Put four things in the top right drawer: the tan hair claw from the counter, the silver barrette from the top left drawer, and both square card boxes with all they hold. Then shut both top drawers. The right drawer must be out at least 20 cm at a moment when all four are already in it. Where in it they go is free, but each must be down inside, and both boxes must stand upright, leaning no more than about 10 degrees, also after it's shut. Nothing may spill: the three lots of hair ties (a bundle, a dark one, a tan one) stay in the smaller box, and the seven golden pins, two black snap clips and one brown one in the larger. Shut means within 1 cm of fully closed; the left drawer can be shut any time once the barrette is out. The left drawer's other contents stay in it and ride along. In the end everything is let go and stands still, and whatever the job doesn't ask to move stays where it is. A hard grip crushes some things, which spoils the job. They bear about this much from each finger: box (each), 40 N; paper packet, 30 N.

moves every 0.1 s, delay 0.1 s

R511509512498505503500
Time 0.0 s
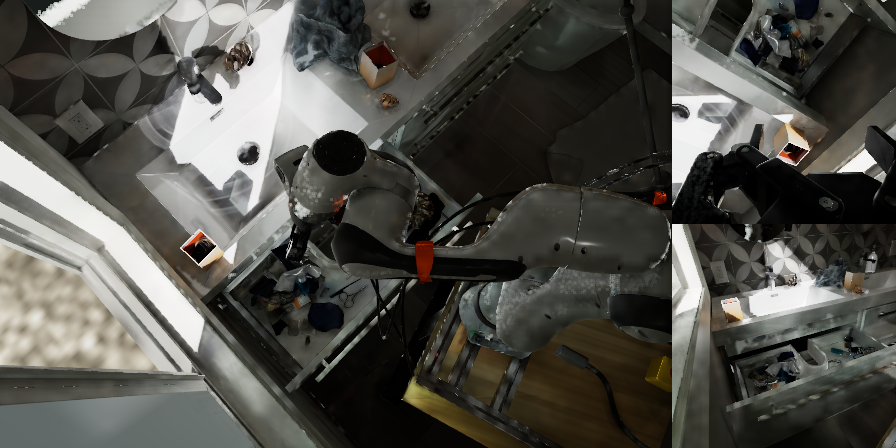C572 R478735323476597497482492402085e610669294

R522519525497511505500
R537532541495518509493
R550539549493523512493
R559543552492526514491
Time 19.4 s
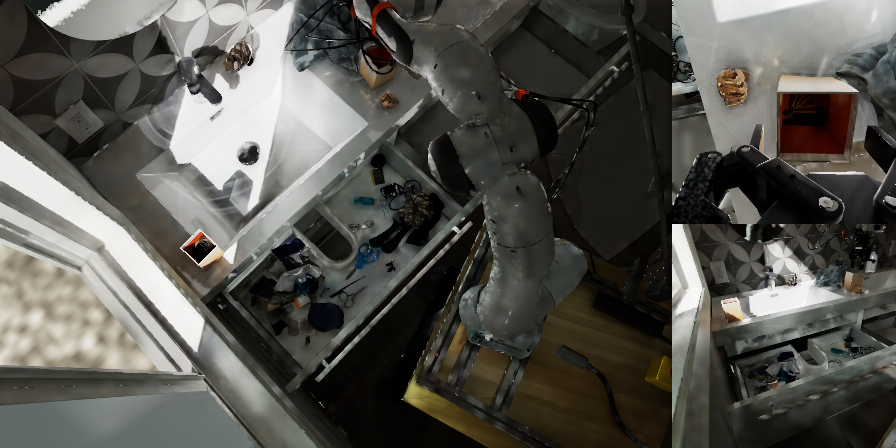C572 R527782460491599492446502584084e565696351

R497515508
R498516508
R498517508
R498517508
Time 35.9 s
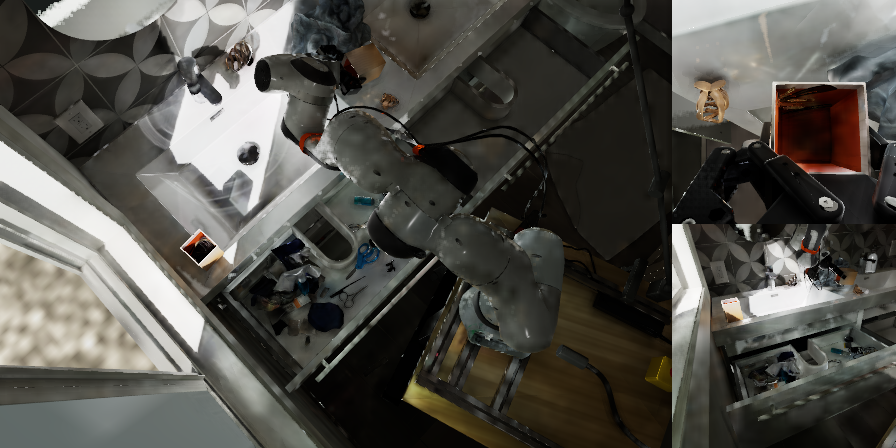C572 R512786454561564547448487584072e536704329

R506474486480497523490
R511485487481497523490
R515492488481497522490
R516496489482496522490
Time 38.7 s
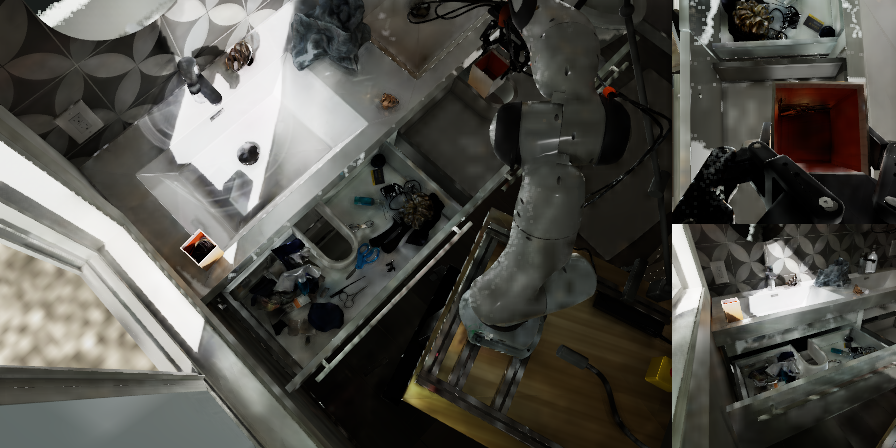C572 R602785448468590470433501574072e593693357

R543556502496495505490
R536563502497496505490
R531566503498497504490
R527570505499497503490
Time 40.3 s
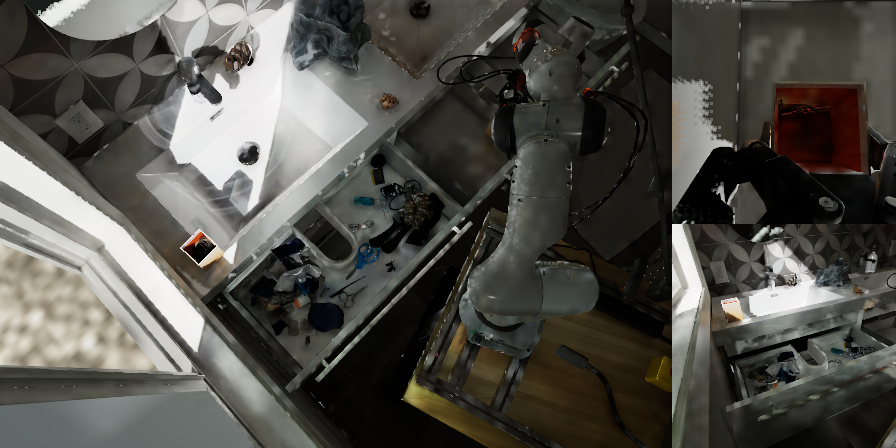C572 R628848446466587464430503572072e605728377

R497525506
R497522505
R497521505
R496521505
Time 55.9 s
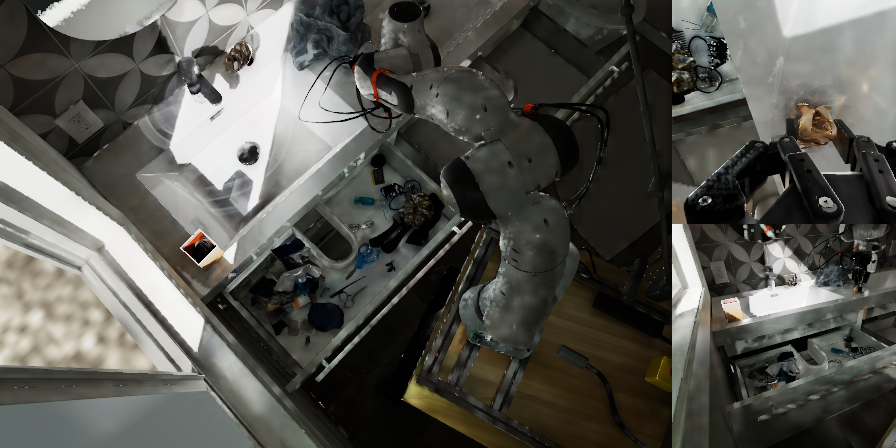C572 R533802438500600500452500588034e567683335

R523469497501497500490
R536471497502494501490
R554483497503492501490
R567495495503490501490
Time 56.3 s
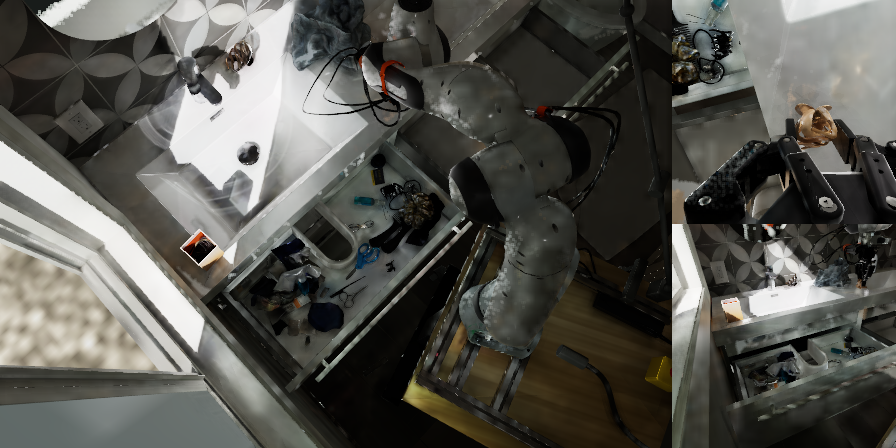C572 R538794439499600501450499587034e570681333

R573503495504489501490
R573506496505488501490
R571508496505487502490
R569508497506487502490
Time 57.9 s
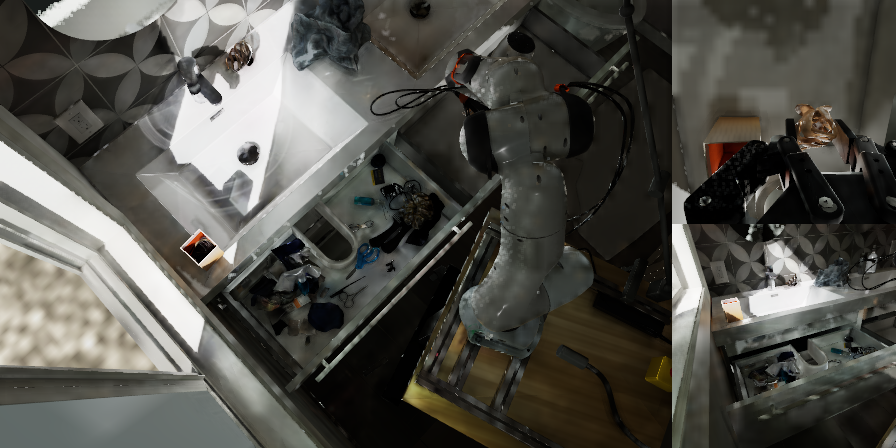C572 R599836449492600505430491571034e580696358

R505550512
R504545510
R504540509
R504537508
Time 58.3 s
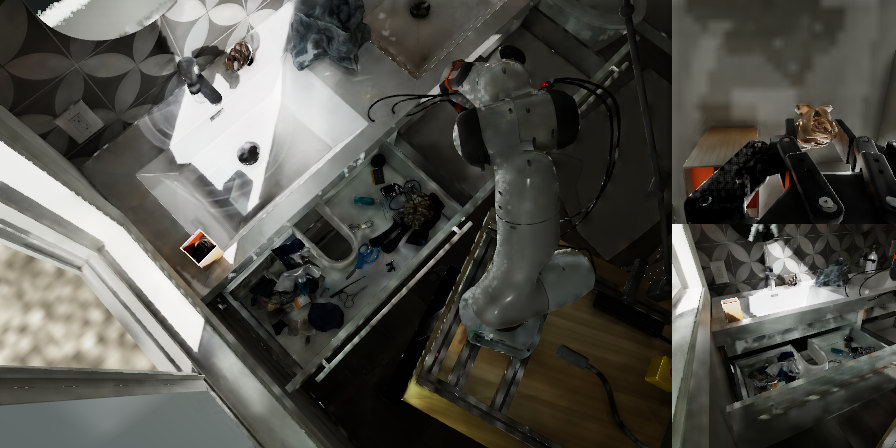C572 R599850450493600505430491571034e579706365

R504533507
R504531506
R504528506
R504525505
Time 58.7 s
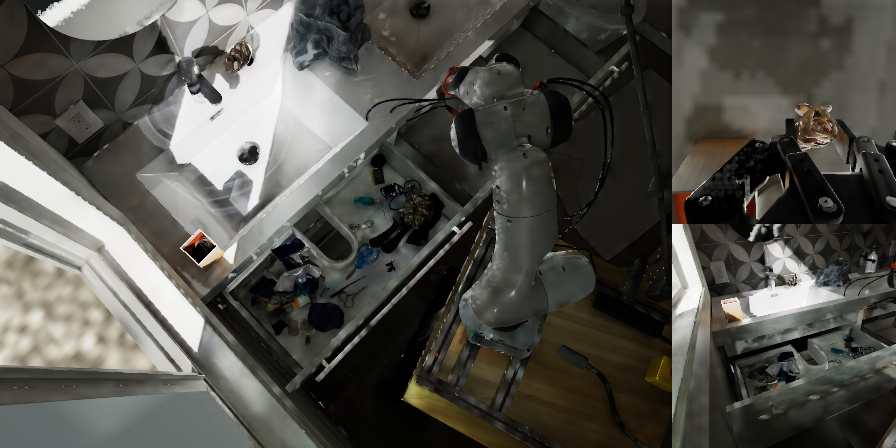C572 R599858450493600505430491571034e580711369

R504523505
R504522505
R504522505
R504522504
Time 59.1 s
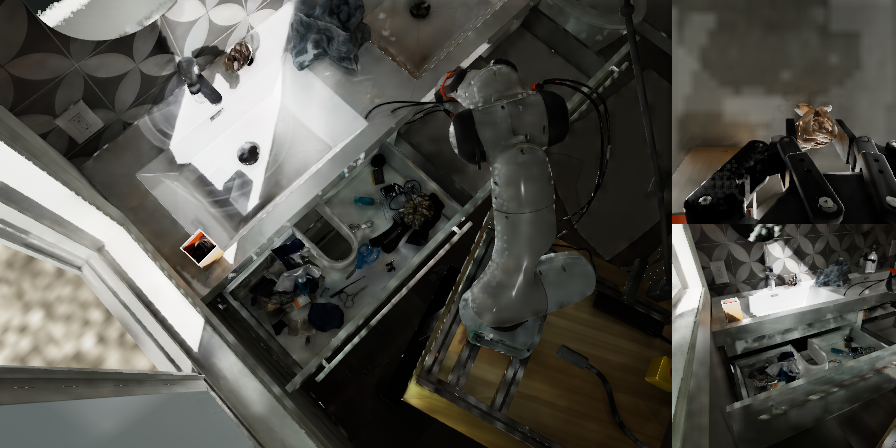C572 R599864451493600505430491571034e580715371

R504518504
R504513504
R503509504
R503506504
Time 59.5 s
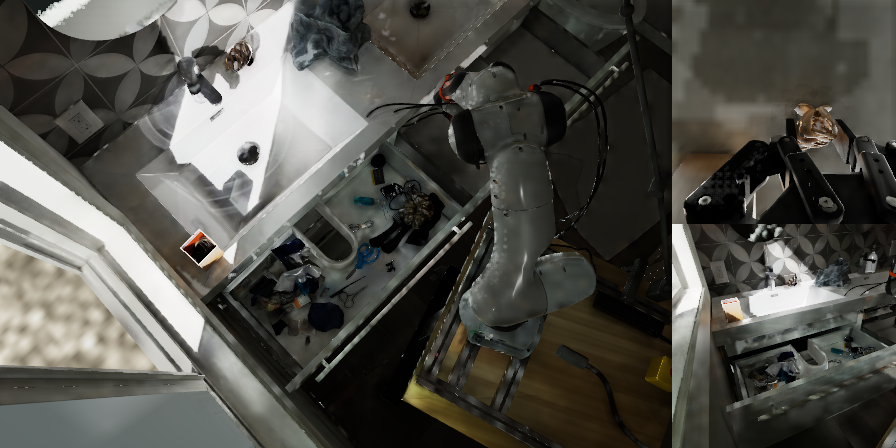C572 R599867451493600505430491571034e581718372

R503506503
R503505501
R502504500
R501502500
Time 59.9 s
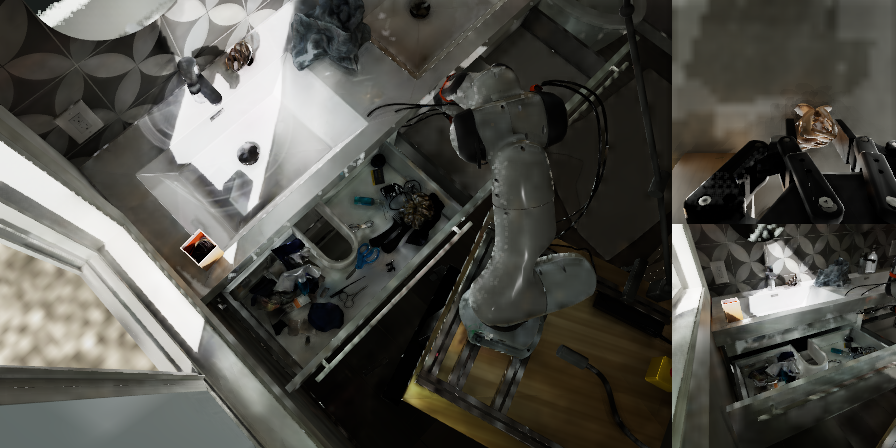C572 R600868452493600507430490571034e581719373

hold
hold
hold
hold
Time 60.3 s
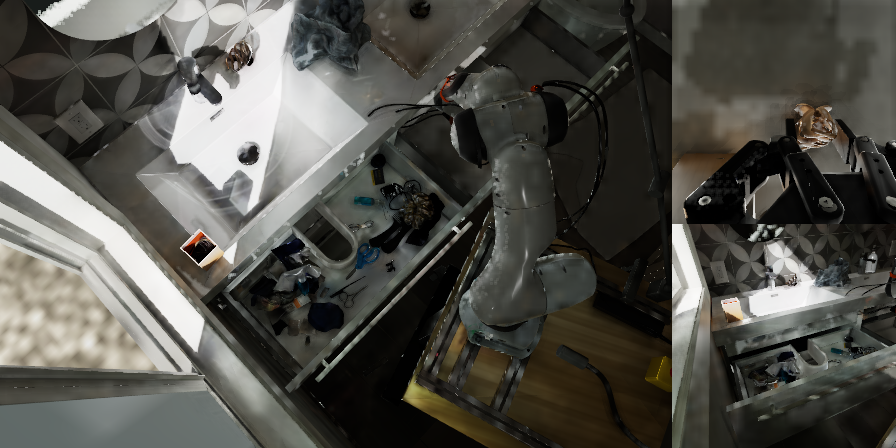C572 R600869452493599507430490571034e582719373

hold
hold
R500500499500500500520
R500500499500500500520
R500500499500500500520
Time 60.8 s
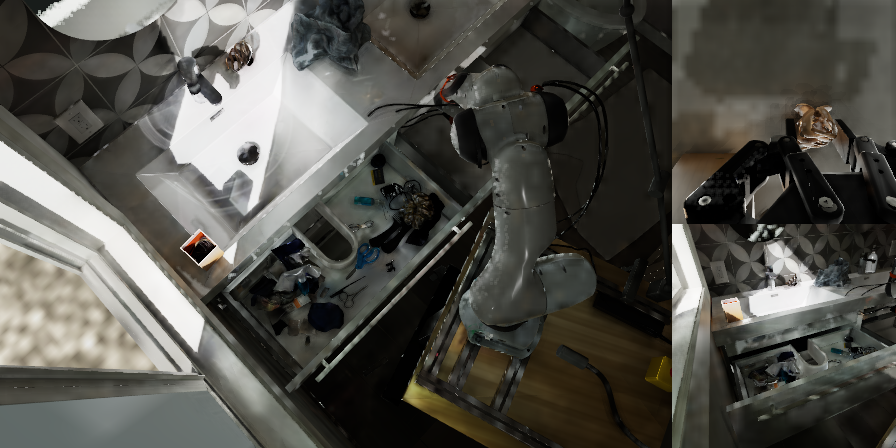C572 R600869452493599507430490571038e582719373

R500500499500500500514
hold
hold
hold
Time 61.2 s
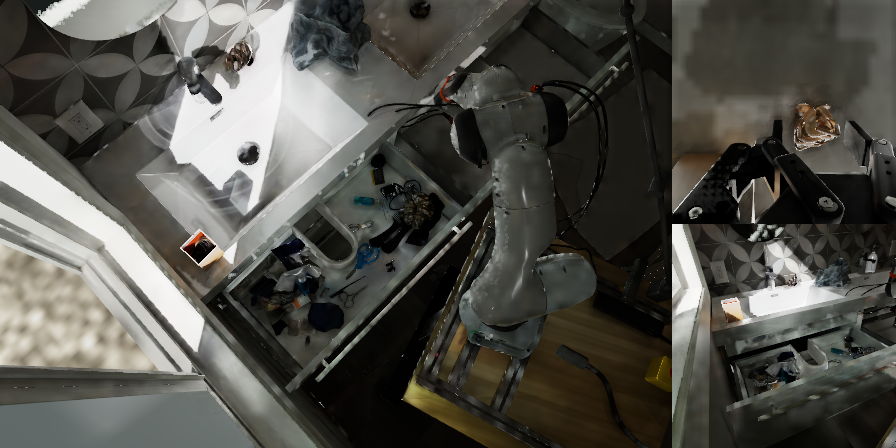C572 R600869452493599507430490571055e582718373

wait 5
R501482497
R501465494
R501445488
R500429482499500499500
R493430468496501497500
R487437456493502496500
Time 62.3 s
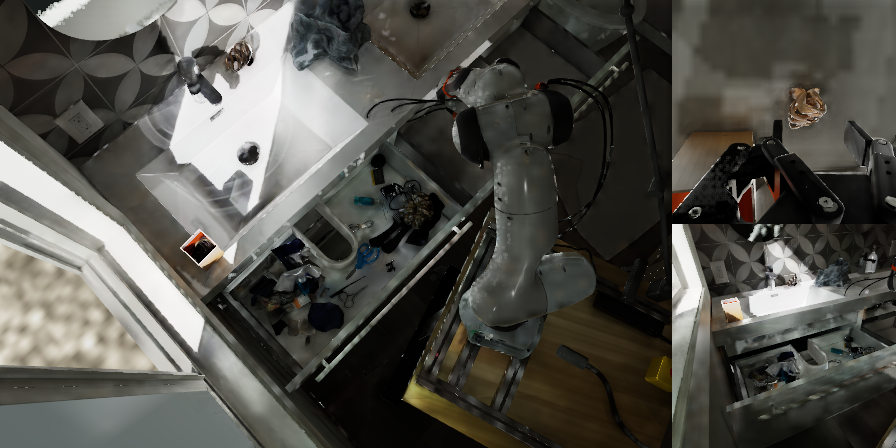C572 R601855452494599510429489570055e580710367

R478454438489505493500
R473468425486507490500
R468479414484509487500
R466483408483509484500
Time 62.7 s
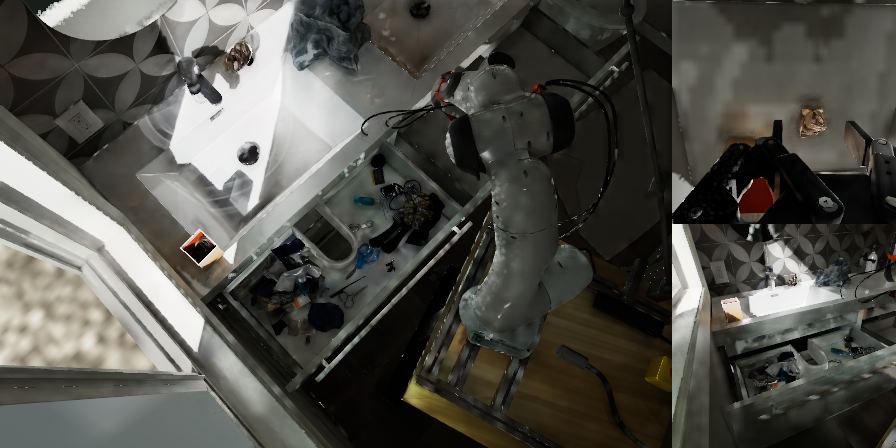C572 R594845436502600500432502573055e571698356

R464484409484510485500
R464484412486511486500
R460483420489512491494
R457483427491513496494
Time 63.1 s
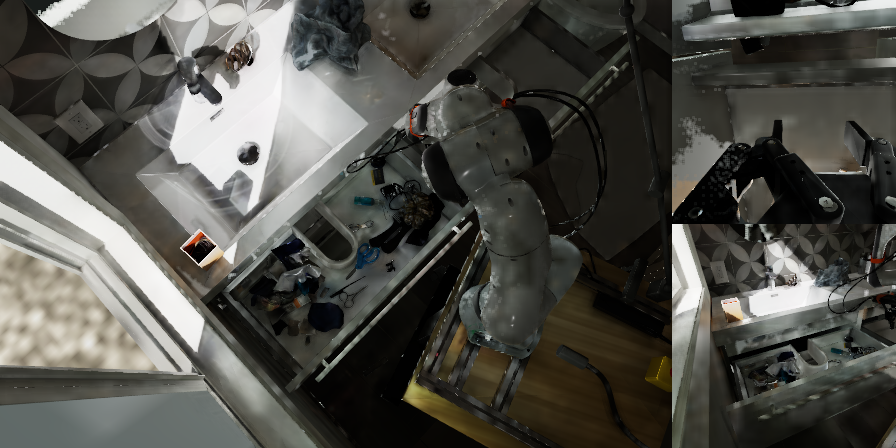C572 R583844414515598487438520576054e561693345

R452483438494515503492
R448483448497516508500
R444484458500517513494
R440485465502517516500
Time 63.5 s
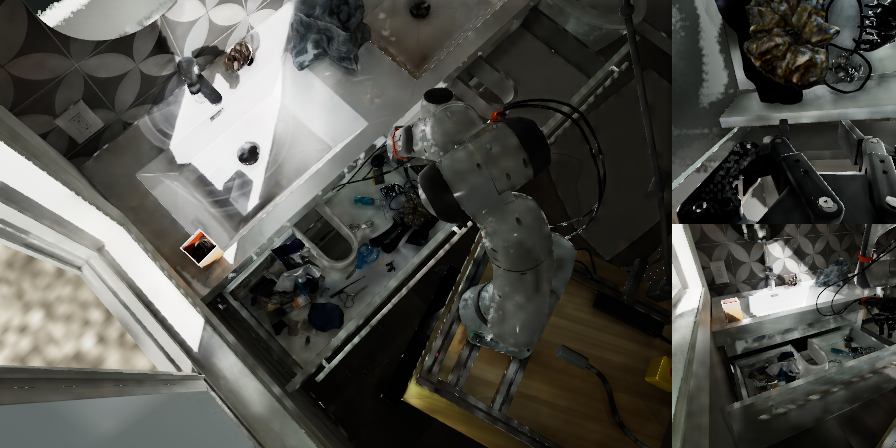C572 R568844396512597480446523581045e558688336

R439487471504516518495
R439489473504516518500
R443494475504514517500
R449498477504512516500
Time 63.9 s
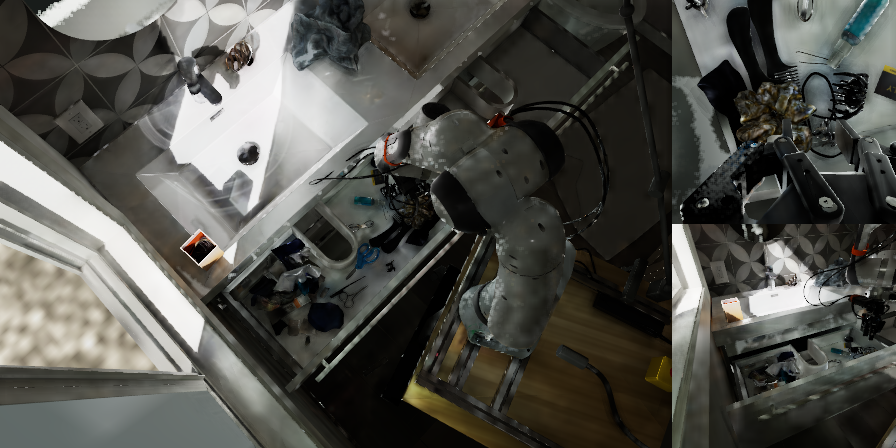C572 R549843387492598483456512589040e562684332

R456503480503510513500
R461508482503508511500
R466513484502506509500
R470520486502505507500
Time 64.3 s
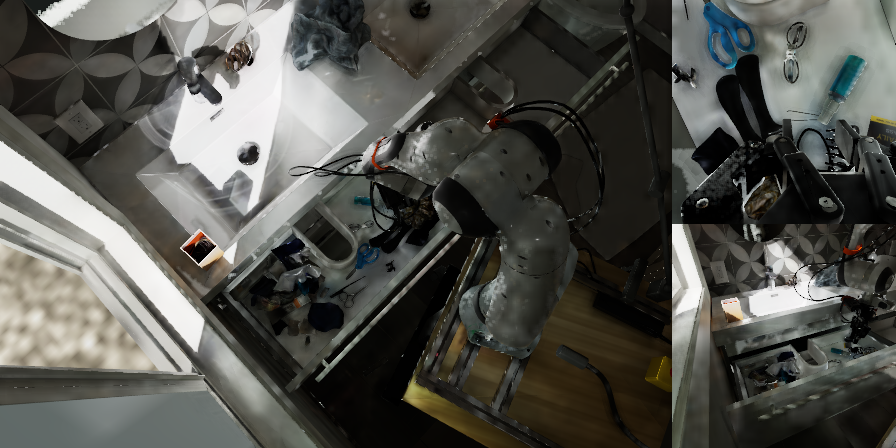C572 R535845379477597488464504593040e561684331

R475527488501504504500
R476532490501503503500
R477534494
R479535496
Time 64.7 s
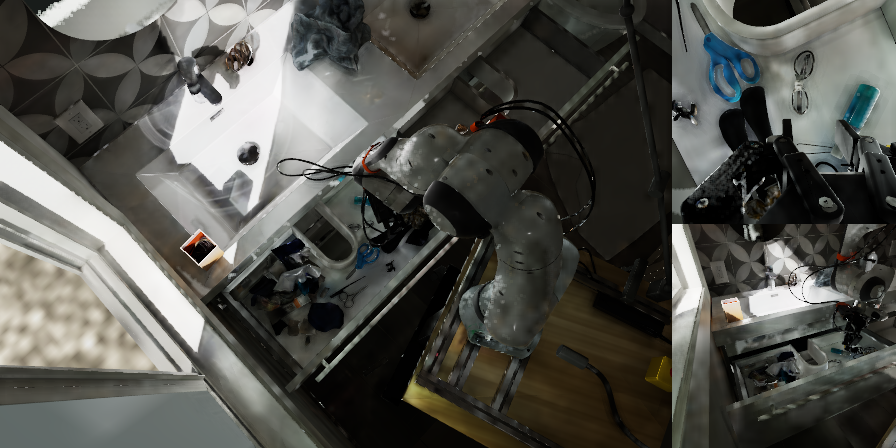C572 R528851372472596490467501595040e556688333

R481532499
R483529501
R485525503
R486521503
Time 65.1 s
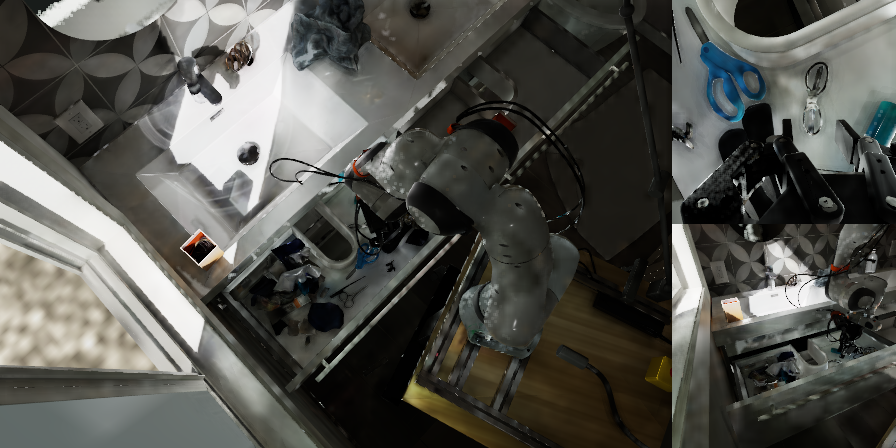C572 R524860369472596490468501595040e550694336

R489514505
R491509507
R492504508
R492501508
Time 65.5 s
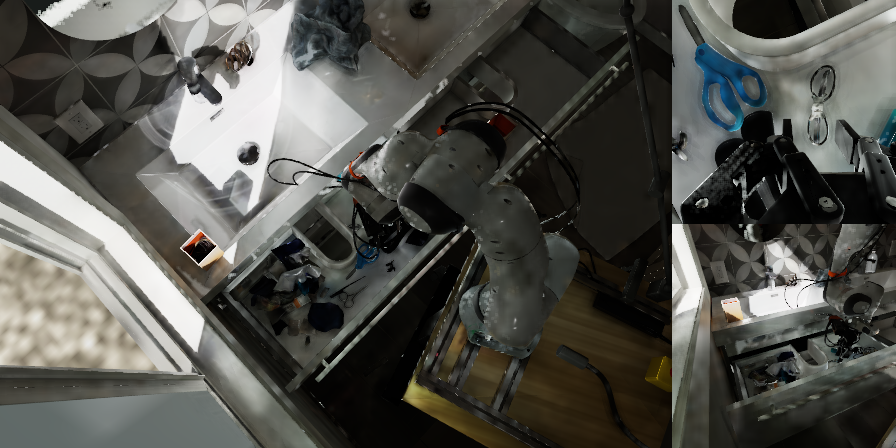C572 R523864368472596489468501595040e547698338

R493500508
R493500507
R495501506
R497501504
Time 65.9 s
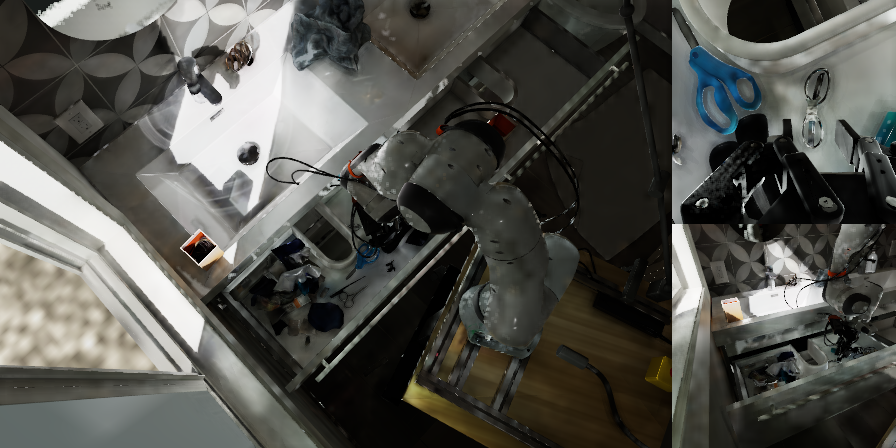C572 R521864369472595490468500595040e547698338

R499502502
hold
hold
hold
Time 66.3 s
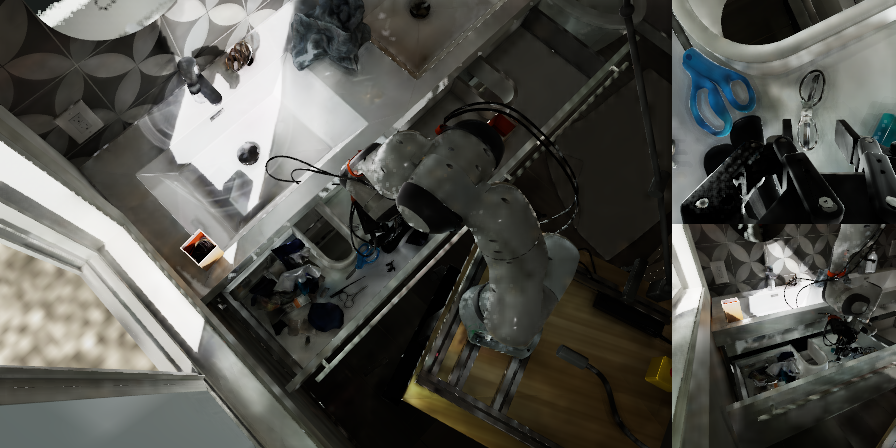C572 R521865370472595490468500595040e547699338

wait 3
R497504498500499500492
R495508498500498500492
R494511497500497500494
R496511497500497500500
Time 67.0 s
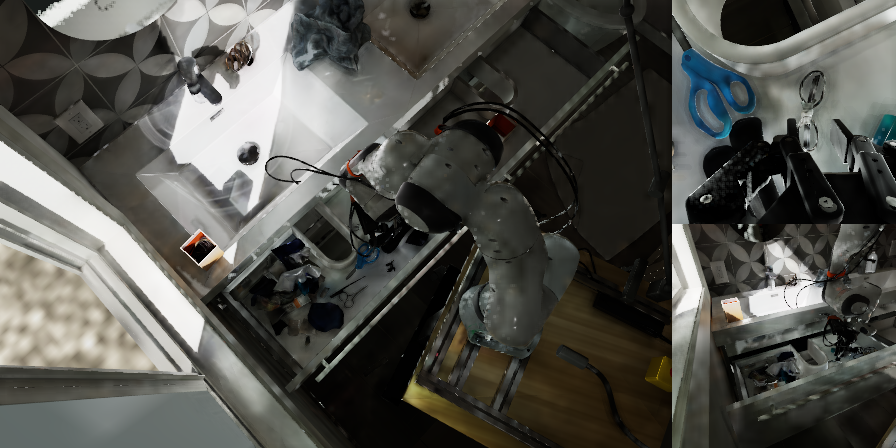C572 R520865370471595490468500595032e546699339

R497511498
R497511498
R497509499
R496509498
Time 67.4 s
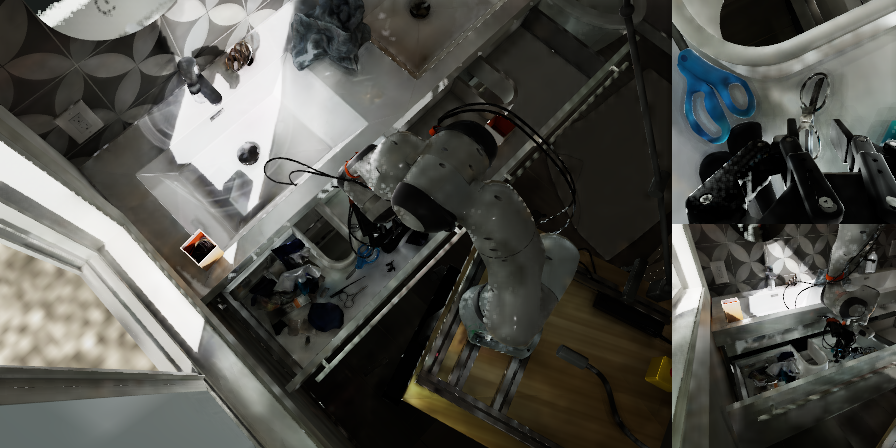C572 R520868369472595490467500594032e545702339

R496510498
R496509498
R497507498
R498507498
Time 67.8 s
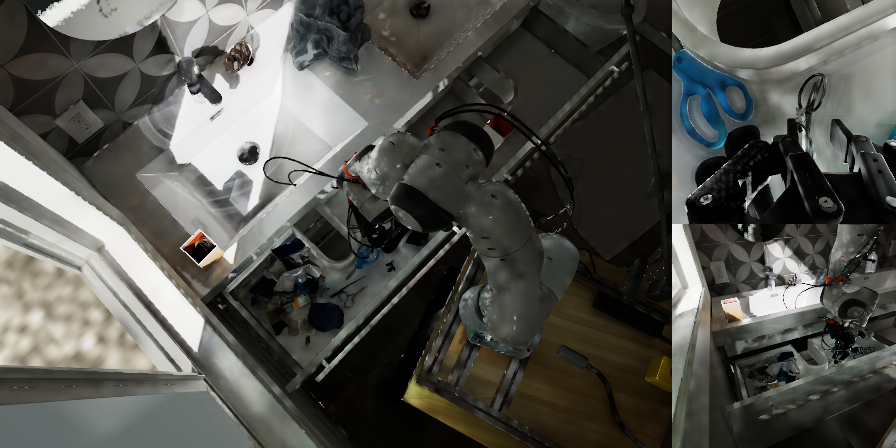C572 R519869369471595490467500594032e544703340

R498507498
R499507498
R499507498
R499507497
R499507497
R499507497
R500499498
R500491499
R500488499
R501485499
R503486498499498500508
R505487497499498499507
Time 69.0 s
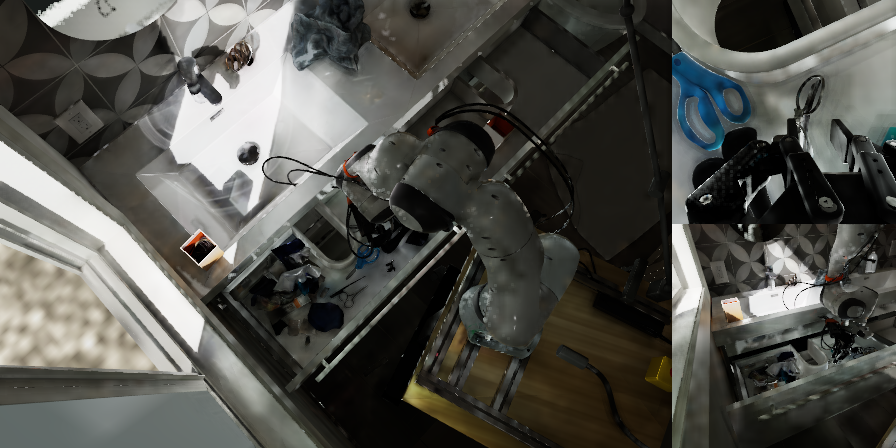C572 R518869370471595490466499594033e544703340

R508488495499499499510
R509489494
R509490494499499499507
R508492495
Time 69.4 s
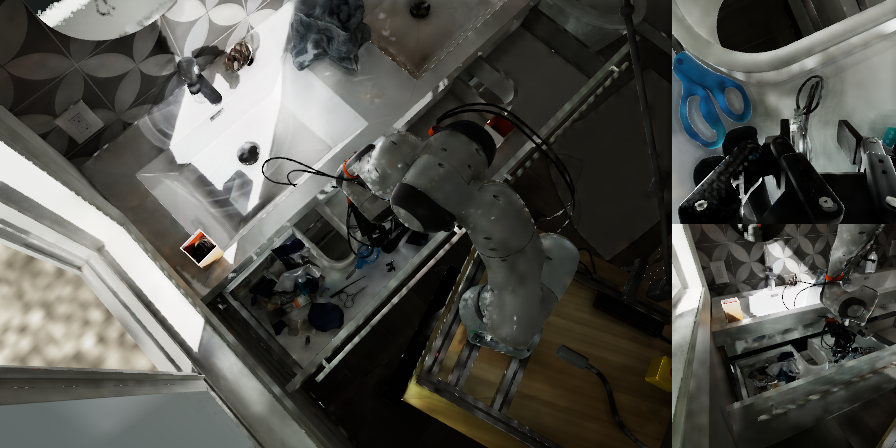C572 R518868370471595490466500594044e545702340

R506494496
R505497496
R503500496
R502502496
R502504496
R501507495
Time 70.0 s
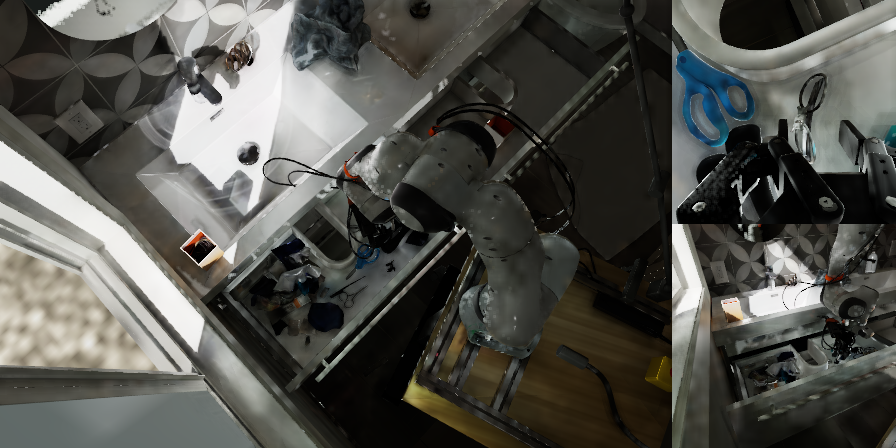C572 R519868369471595490466500594046e545702340

R499509496
R498509496
R497507497
R497505498
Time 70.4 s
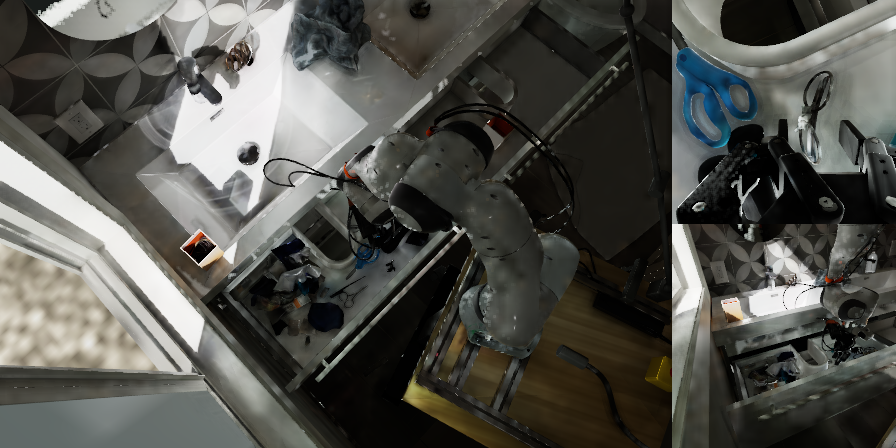C572 R519870368472595489466501594046e544703340

R498503498
R498501498
R498501498
R498501498
